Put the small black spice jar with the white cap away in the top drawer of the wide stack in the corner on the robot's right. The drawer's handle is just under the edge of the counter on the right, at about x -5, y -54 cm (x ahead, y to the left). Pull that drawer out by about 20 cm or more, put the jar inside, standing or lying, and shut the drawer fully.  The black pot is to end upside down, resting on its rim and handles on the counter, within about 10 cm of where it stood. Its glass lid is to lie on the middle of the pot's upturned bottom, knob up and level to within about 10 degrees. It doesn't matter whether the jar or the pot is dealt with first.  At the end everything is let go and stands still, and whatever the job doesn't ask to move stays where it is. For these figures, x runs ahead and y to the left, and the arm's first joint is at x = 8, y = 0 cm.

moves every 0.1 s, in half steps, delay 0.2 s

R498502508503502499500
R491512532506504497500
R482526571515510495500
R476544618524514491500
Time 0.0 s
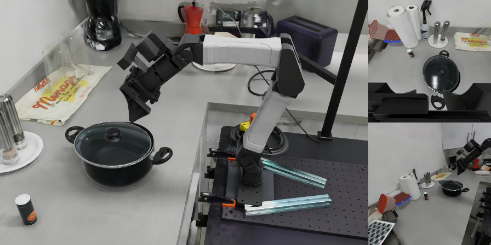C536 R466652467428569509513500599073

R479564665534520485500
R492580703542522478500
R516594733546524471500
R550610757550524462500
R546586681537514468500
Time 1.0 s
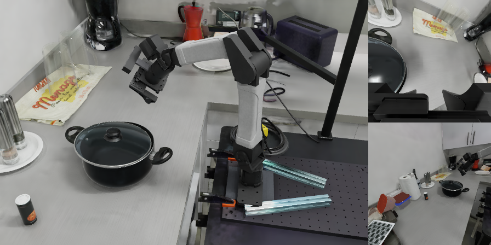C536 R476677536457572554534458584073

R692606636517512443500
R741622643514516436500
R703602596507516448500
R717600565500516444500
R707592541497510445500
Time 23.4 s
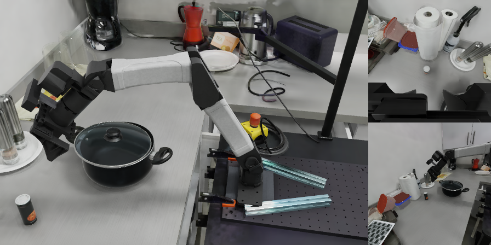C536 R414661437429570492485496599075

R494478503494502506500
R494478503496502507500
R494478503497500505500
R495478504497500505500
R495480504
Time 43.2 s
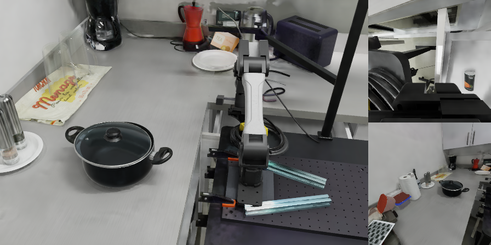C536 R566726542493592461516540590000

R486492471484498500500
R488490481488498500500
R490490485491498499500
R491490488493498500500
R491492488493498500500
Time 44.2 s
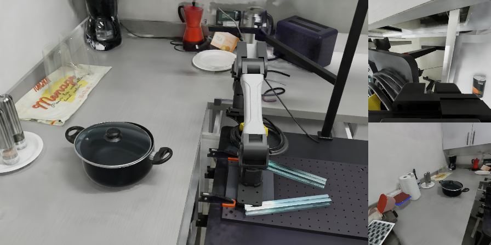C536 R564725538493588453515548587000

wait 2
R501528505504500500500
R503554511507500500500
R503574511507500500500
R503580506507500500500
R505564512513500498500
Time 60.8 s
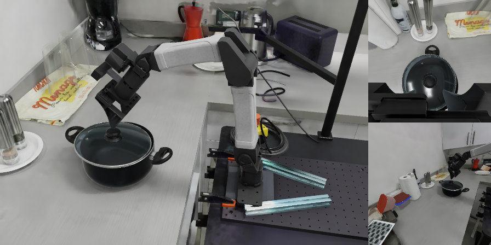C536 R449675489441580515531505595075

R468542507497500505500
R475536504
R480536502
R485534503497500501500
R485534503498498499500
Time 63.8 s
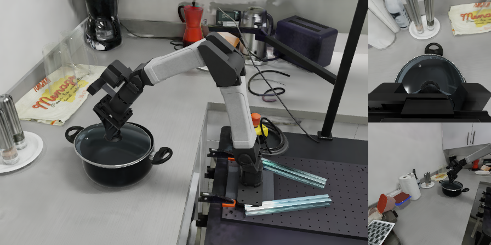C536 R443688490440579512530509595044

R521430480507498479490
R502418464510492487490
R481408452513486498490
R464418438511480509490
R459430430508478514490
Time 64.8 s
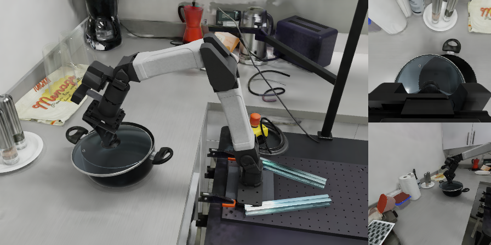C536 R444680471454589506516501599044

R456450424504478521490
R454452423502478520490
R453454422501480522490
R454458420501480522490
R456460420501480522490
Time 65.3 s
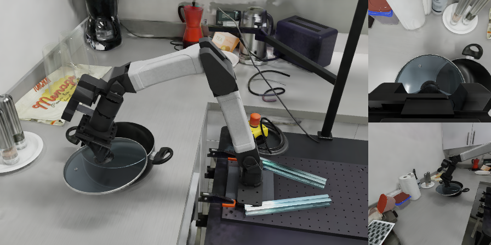C536 R442681454454589499501501600044

R453460418500480523490
R448458417499480525490
R444456417498480527490
R439456414497480529490
R436462419496482530490
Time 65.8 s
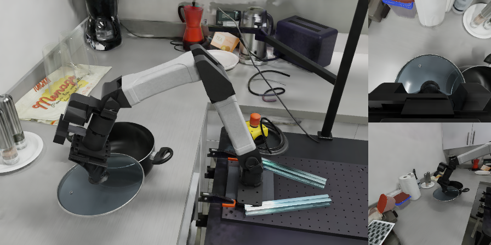C536 R441685438457590493487501599044

R435468424495484532490
R438484435494486531490
R438496444494488531490
R441508450495490529490
R449522452494490527490
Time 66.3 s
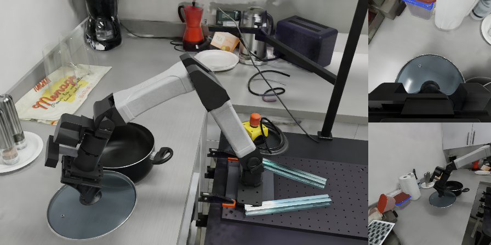C536 R437691424456589488476501597044

R458532453494490522490
R462534453495490520490
R460526456494492522490
R458518460493492524490
R457506466493494524490
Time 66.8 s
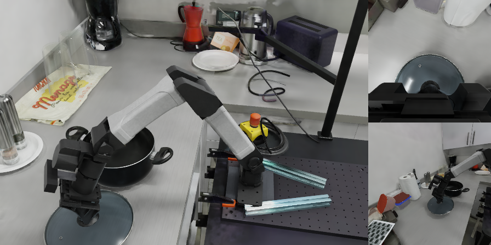C536 R435705418456589486471501596044

R457500471493496524490
R461492475494496522490
R470494480496496519490
R477488484496496514532
R478486485495498513532
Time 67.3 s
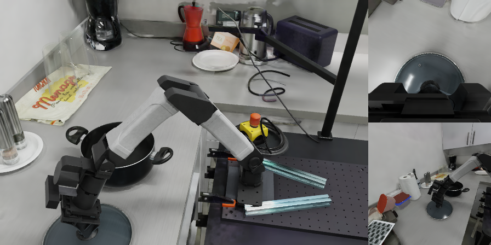C536 R434714415454588485470501595044

R480486486496496511531
R488488489498496508511
R495492493499498506500
R497492494
R498492492
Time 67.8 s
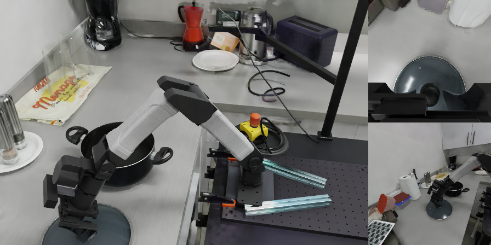C536 R431713414451586484470500595075

R518476501500498500500
R534456508502498497500
R540434514
R539412513501500498500
R531406511
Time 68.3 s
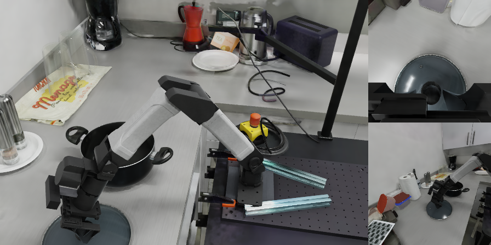C536 R434712414451586484469500595075

R531412511502500497500
R523416508502500497500
R511410504500500500500
R503424502
R502440501
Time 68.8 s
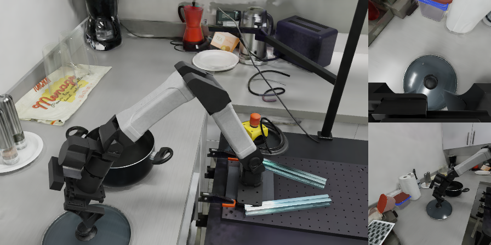C536 R437698415451585484468500595075

R505462503
R507476504
R507478504
R503476502
R502476501
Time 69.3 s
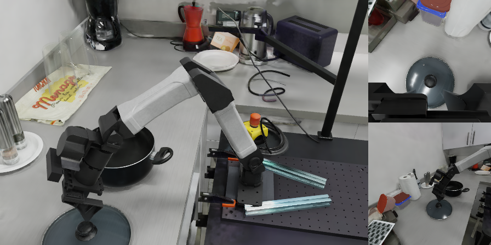C536 R437693415450585483468500595075

R497476501
R497484501
R497494501
hold
R500506500
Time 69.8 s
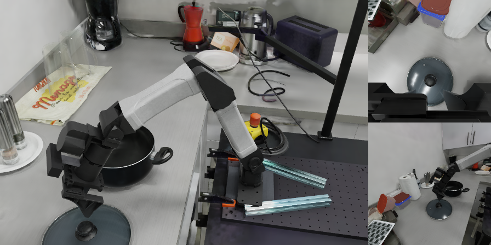C536 R437689416449584483468500595075

R500506500
R500506500
R500506500
R500506500
R500506500
R500506500
R500504500
R501502510
R505498535498506496500
R512488571494512494500
R526478614489520491500
R547466654485528489500
R570456672481532489500
R593454671476534489500
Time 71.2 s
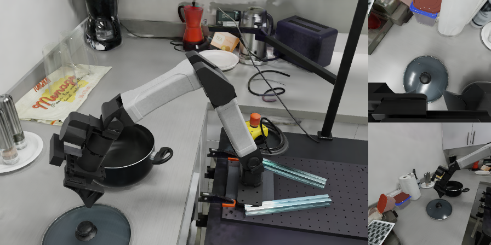C536 R438688426450585484475503597075

R616460659472534489500
R638466646467536490500
R652472624463536492500
R658474598461536496500
R656478569461536500500
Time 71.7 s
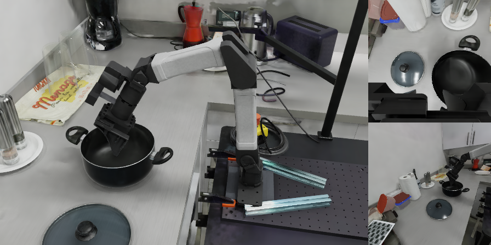C536 R456677465448585488506518598075

R649482542461534503500
R637488519464532507500
R620492500466530511500
R599496488469526510500
R578500480472522512500
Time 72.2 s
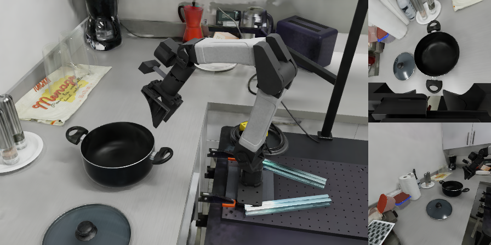C536 R485672483441580489534537586075

R557502477476516509500
R536506477482510508500
R517504478486502504500
R508506482491498504500
R505508487493498500500
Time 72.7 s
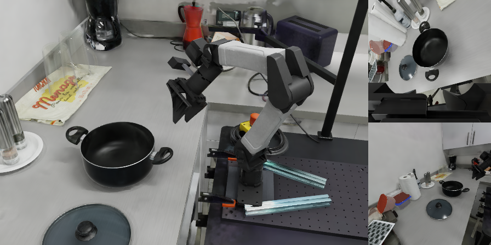C536 R498670483435575490545548575075

R504508489495500501500
R506508490
R506508490
R504506493
R502504497
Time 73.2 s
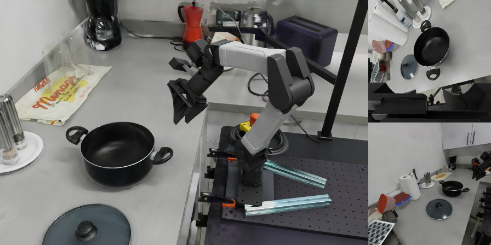C536 R499670482434575488544550575075

hold
hold
hold
hold
R483510506491510508480
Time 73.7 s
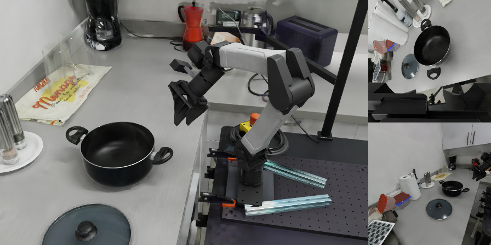C536 R499671481434574487544551574075

R467518513481520517480
R460534514469530522492
R456540516465534524510
R460542514462532522500
R464538511464532523500
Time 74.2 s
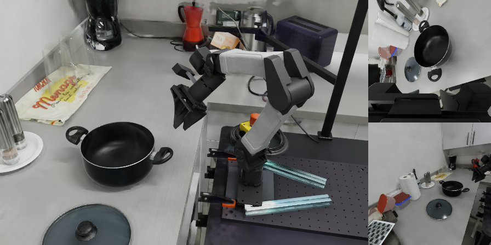C536 R497676480429569486547561564056

R469530510465530521500
R474528506465528521500
R478524501465526521500
R483524497463524520500
R486522492463524520500
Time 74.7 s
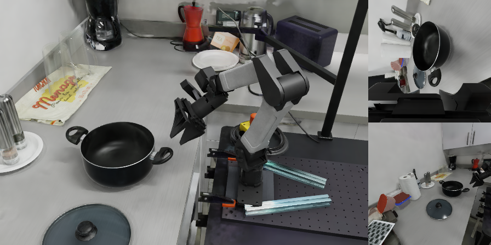C536 R494686479421559484551578535054

R489518491466522520500
R487514495474518517500
R483508502480514514500
R478504510490508513500
R473502515496506511500
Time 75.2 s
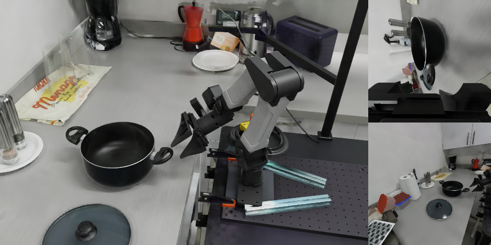C536 R494693474414548483548587507054

R471500514497504510500
R471500511497504510500
R471500506498502508500
R474502506498502508500
R473502507498502508500
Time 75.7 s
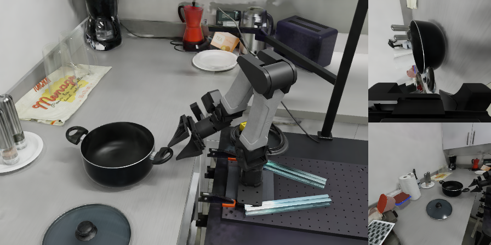C536 R491695475411544485544590500054

R473502507498502508500
R473502507499500509495
R474500506499500509495
R475500507498500511500
R476498505498500511500
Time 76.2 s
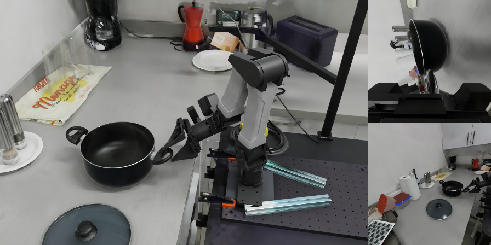C536 R488697475410540484541591497049

R476498505498500511500
R475496504500498512500
R475496504500498512500
R476498502500498512500
R477498503500500512500
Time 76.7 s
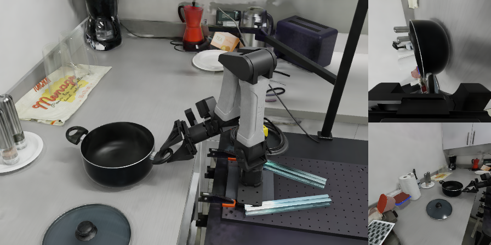C536 R485698476408536484537593494049

R478498501500500512500
R477496503500500512500
R476494502500498512500
R475494504500498512500
R476494502500498512500
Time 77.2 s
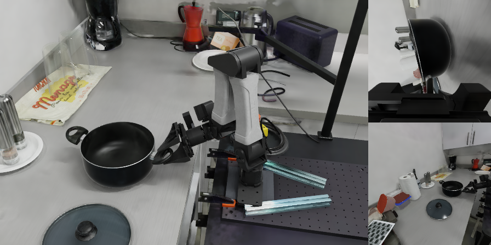C536 R482699475407532483533594491049

R478500501499498509500
R480502502499498506500
R483504502
R485500503
R485498505
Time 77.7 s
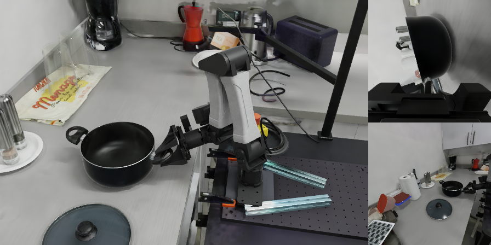C536 R480701475406529482531594489049

R487496506
R487498506
R488500505
R488500505
R491500504
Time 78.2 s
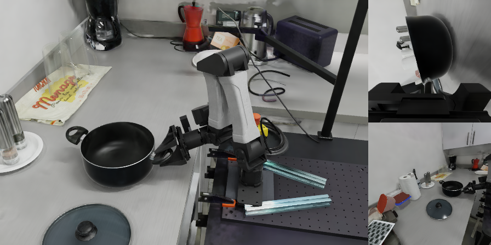C536 R480701475406528482530595489049

R494500503
hold
hold
hold
hold
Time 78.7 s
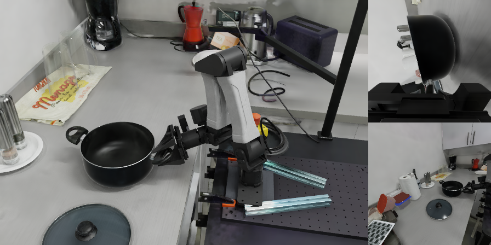C536 R478701475405526481529595490049

R501502503498502499495
R501502503498502499495
R502502501498502499495
R501500503500502500495
R500500500500500500495
R500500500500500500495
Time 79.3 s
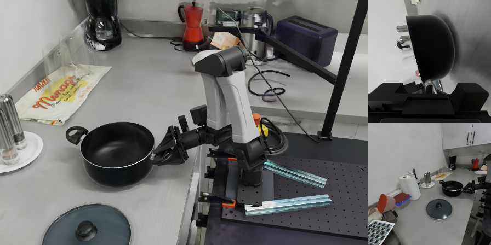C536 R478701475405527481529595489039

R500500500500500500495
R500500500500500500495
R503502499498500499495
R503502499498500499495
R501502498498500499495
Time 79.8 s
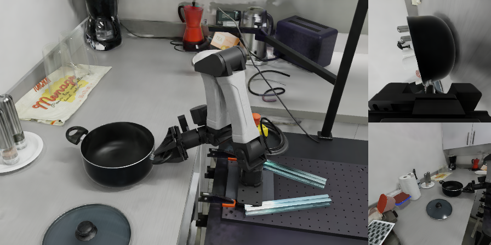C536 R478700475405526481529595489026

R501502498500500500495
R501502498500500500495
R503502499501500498495
R501502498501500498495
R501502498499500497495
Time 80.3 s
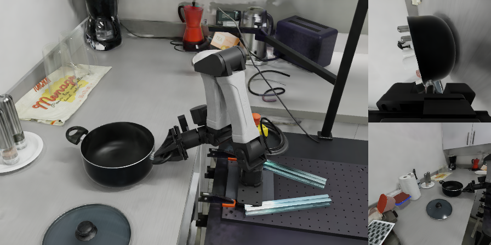C536 R478700475405526481528595489020

R509508517504504498508
R516512532509506496500
R518512549512510495500
R519510564516516496500
R511510569517518494500
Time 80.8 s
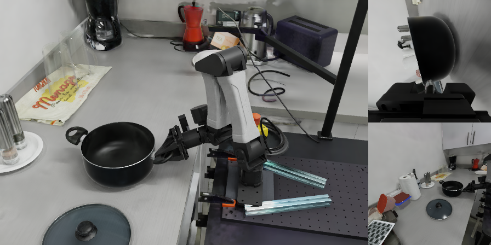C536 R479700476405526481528595490021

R506508566519518495500
R504508562517516494500
R501508551515516495500
R501506551515516495500
R500504548514516496500
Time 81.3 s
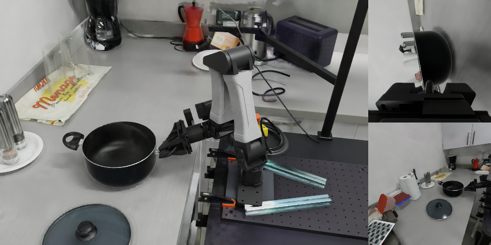C536 R481701484405527487528596494021

R500504553514516496500
R499502555514516496500
R498502552514516496500
R498502552514516496500
R497500549514516496500
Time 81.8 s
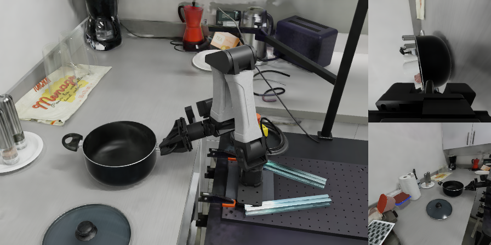C536 R482701487404527490528596496021

R497500545513516498500
R497502542513516498500
R499500538511514497500
R499500538511514497500
R499500538511514497500
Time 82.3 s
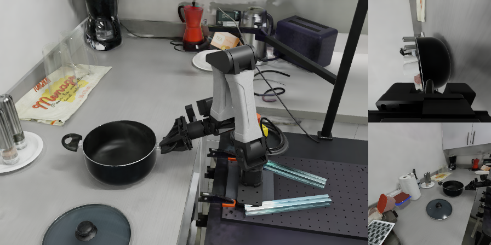C536 R482701489404528492528596496021

R496500535511512497500
R497500526508510498500
R497500512505506499500
hold
hold
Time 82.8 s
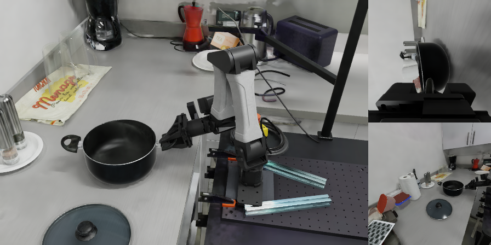C536 R481701494404529498529596499021

hold
hold
hold
hold
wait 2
R500502496
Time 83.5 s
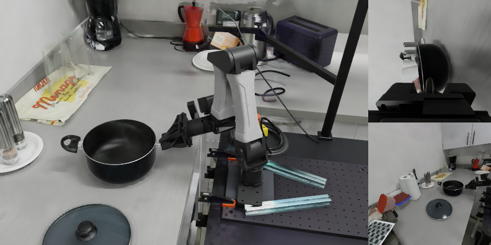C536 R481701494404529500529596500021

R500502496
R500500496499498502490
R500500496
R501502494
R500502496
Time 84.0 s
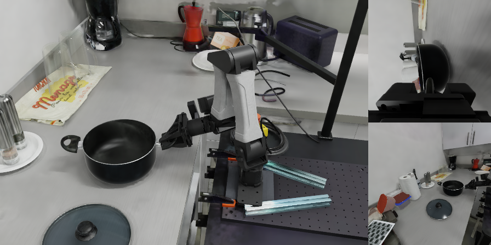C536 R481701495404529501529596500020

R500502496
R500502496
R501492491493498496490
R500482488489498491490
R496468486489498491490
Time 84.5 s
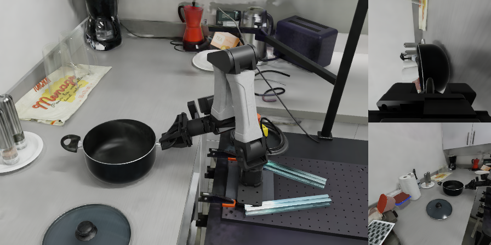C536 R481701495404529501529596500020

R494456487491496492490
R490446485491494495490
R487438486490492497490
R487436486491494495490
R488432489493494496490
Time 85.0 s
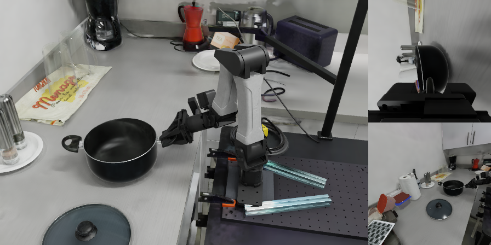C536 R482698495407537505537593498019

R488430489494496494490
R487426490495496493490
R485422494496498491490
R486418496496500491490
R488416500495504488490
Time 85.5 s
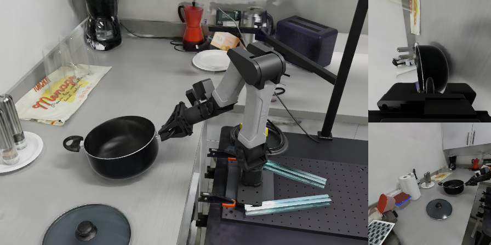C536 R481692496412548507547588495019

R488416505496508486490
R489412507496512484490
R488412509497516482490
R488408514496520479490
R488406516496522479490
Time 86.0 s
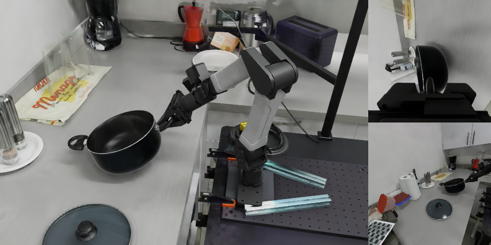C536 R481684498422562512561579491019

R486406524494526478490
R483406529492528477490
R476410534491528476490
R470414540490528478490
R466418536490524481490
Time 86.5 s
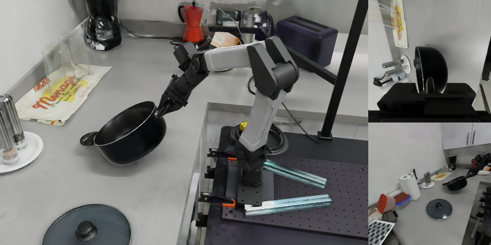C536 R480674503442579521576561480019

R463420532489522482490
R457426526492516486490
R450430522491512488490
R453436517495506493490
R456440512497502494490
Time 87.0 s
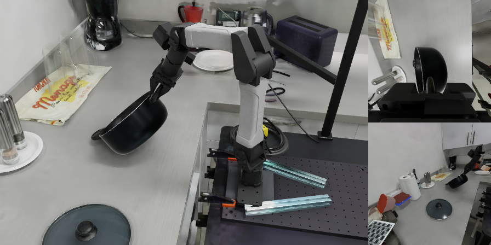C536 R475667513465591522585541467019

R470450504503496495490
R483458497507492495490
R494466490512486495490
R499468486513482494490
R497470485517476494490
